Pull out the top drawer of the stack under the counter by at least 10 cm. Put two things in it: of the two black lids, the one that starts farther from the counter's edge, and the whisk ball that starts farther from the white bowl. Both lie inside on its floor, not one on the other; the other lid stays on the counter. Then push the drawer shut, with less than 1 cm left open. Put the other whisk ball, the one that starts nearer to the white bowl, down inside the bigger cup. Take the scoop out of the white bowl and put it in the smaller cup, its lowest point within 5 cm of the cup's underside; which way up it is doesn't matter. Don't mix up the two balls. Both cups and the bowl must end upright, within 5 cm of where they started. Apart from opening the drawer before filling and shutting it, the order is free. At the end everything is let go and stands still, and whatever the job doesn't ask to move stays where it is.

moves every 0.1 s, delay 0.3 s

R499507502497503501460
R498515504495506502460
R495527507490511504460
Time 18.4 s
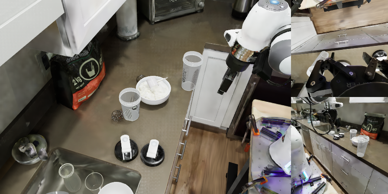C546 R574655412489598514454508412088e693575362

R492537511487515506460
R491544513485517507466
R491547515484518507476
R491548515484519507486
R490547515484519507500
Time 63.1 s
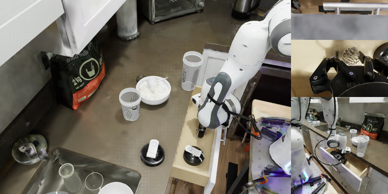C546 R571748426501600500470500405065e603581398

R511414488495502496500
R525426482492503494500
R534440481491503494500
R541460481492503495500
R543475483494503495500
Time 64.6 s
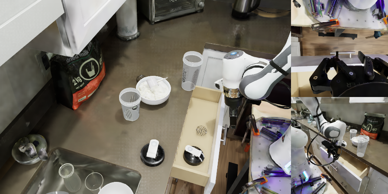C546 R603716414522596481470489405065e657563393

R503552513507500503500
R502554517508499502500
R502556521510498501500e373534489
R502559522511497501500e378544504
R497553523511497502500e398544516
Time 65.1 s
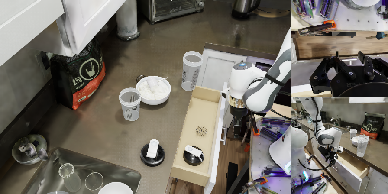C546 R607728409515597480467486407065e644564394

R493546522511497503500e418543529
R487537520510498504500e439539538
R481528518509498505500e458534547
R474519518508499505500
R468513520507499505500
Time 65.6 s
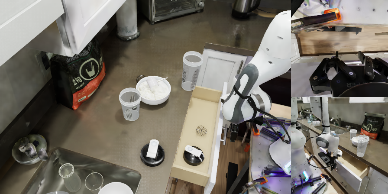C546 R606740413510599489468492406065e618570392

R461509523506500505500
R451507525506499505500
R442506528506499506500
R438505529506499506500
R437504529507499505500e479511488
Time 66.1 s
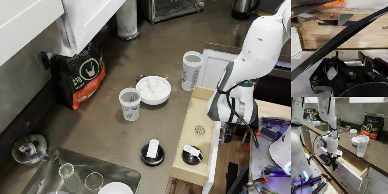C546 R600745415504600495469496405065e610577402

R437504528507500505500e478512486
R438504525506501505500
R440504524505501505500
R442505524504501505500
R445505523504501505500
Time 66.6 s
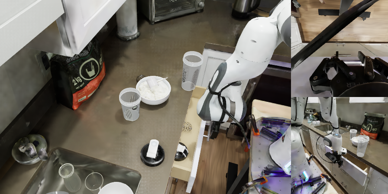C546 R582745422497600500471499404065e606579400

R456505519504501504500
R462505518504501504500
R466505516504501503500
R474505514503501502500
R475505514503501502500
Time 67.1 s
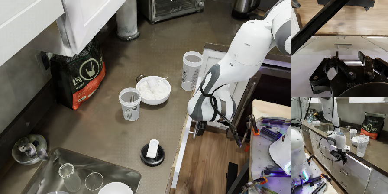C546 R567745426492600503471500404065e602581397

R476505514503501502500
R476505514504501502500
R478505513503501502500
R478505513504501502500
R478505513504501502500
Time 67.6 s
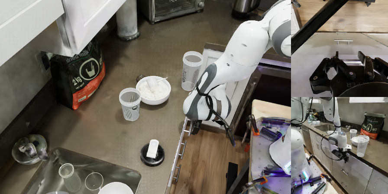C546 R561745428489599504471500404065e601583398

R478504514504501502500
R478504514504501502500
R478504514504501502500
R478503514504501502500
R479503514504501502500
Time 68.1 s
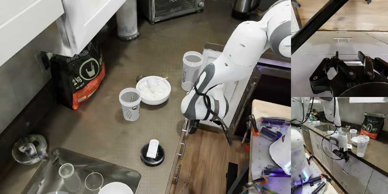C546 R559745429488599504471500404065e600583398

R479503514504501502500e492509507
R479503514504501502500
R479502514504501502500
R479502514504500502500
R479501514504500502500
R479501514504500502500
R479501514504500503500
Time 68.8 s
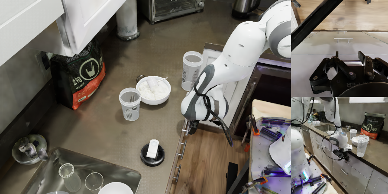C546 R559746429488599503470500405065e599584398

R479500514505500503500
R479500514505500503500
R479500514505500502500
R480500514505499502500
R480500514504499502500
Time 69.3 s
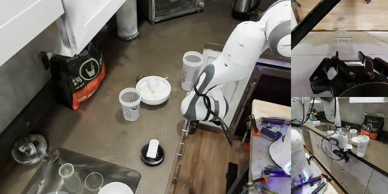C546 R559746429488599503469500405065e599584399

R480500514504499502500
R480500514504499502500
R491500510503499500500
R502499507502499498500
R511490504501500497500
R521481499500501496500
R521457496500503497500
R518435494499506498500
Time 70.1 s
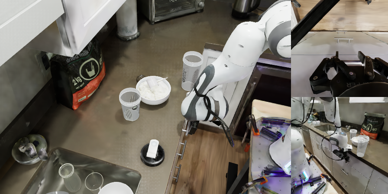C546 R559746429489599504470500405065e600583397

R510417493499509500510
R505408489497512502510e620444502
R505430487496510503506e602458515
R501427490495513503500e616467536
R497418497496515503500e621477540
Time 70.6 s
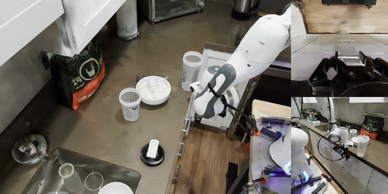C546 R563732432494600506468504405071e611574387

R485410501496518504500e613485535
R484427500497515504500e588492527
R476426506497515504500
R469438512498515503500
R461444518499516502500
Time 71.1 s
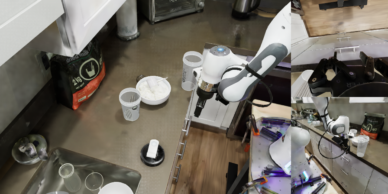C546 R562709430494600503457500410074e640564392

R454455520500515501500
R451465519500514500500
R450475521501513498500
R449482525502512497500
R448487530503511497500
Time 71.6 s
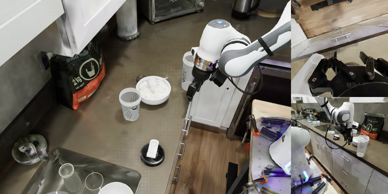C546 R551687432488599498443491418074e655563397

R448489534504511497500
R448490537504510497500
R449491540504509497500
R450493543504508497500
R451494545504507497500
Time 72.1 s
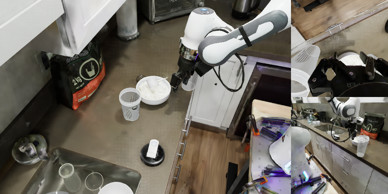C546 R536679436486599495432487427074e642564393

R454497548504507497500
R455499551504508497500
R457502552503508496500
R458505552503507496500
R459509552503507497500e440538511
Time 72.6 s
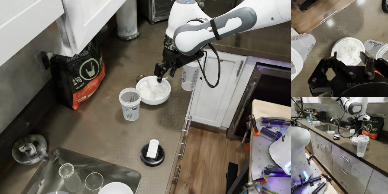C546 R521676446485599495425485436074e623568388

R459512551503507497500e444540516
R460518549502507497500
R462521546502508497500
R469520537502506497500
R474524530502506497500
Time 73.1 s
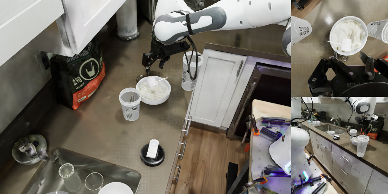C546 R509676461485599496419485443074e607576389

R478525524501507497500
R480524520501507498500
R483522519501507498500
R486518516502506498500
R488517514502506498500
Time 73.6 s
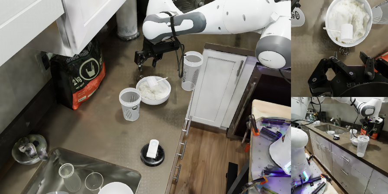C546 R501682470485599496416485449074e596585394

R490516511501505498500
R491516510501505498500
R491516510501505498500
R492517510502505498500
R492516510502505499500
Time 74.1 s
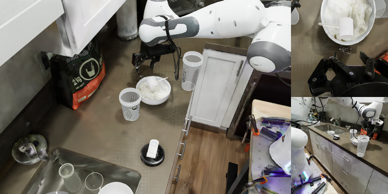C546 R499686472485599496413485452074e593590395

R492513510502504499500
R492510511502504499500
R492508511503503499500
R493507511503503499500
R493507510503503499500
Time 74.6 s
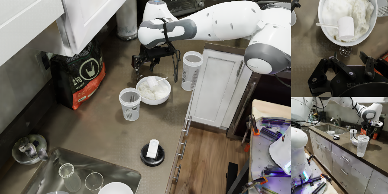C546 R498689472486599495412485454074e592591396

R493508510503503499500
R494508509503503499500
R495506508502502499500
R497503506
R499500504
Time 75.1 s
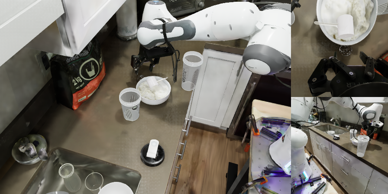C546 R497690473486599495411485456074e591592396

R501498502
R502498500
R502498499
R502499498
R502499498
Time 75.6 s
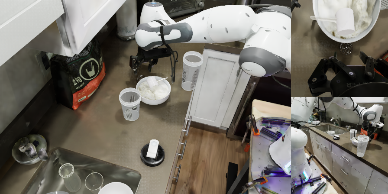C546 R496692475486599497411486457074e589595397

R501499498
R501498498
R501498498
R501498498
R501498498
R501499498
R502499498
R502500498
R502500499
R502501499
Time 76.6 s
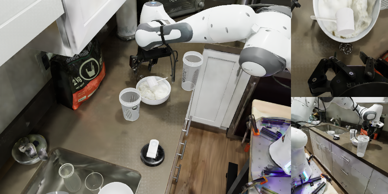C546 R496691475486599498411487457074e589594397

R502501499
hold
hold
hold
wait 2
R499510499
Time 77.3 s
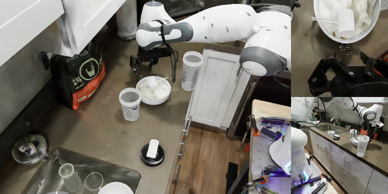C546 R497691475486599497411486457074e589594397

R498521499
R497531499
R495538501
R494539503
R492538505
R492527506
R492517507
R493509507
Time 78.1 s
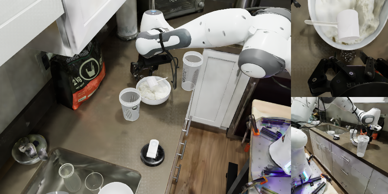C546 R497700473488599497410487457074e588596397

R492505507
R492504506
R492504506
R493504506501498501460
R495504506501498501460
